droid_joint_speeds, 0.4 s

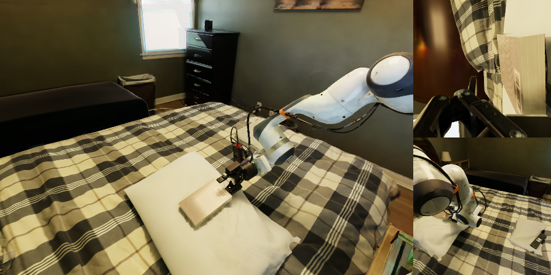R joints -39 56 31 -108 61 118 120, 581 134 143, 11 97 -22, -3 -21 -98, 74. Camera 195 553 698, 65 -57 -51, -64 -77 5

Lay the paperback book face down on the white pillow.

[-0.11, -0.08, -0.07, 0.01, -0.13, -0.13, 0.06, 0.15]
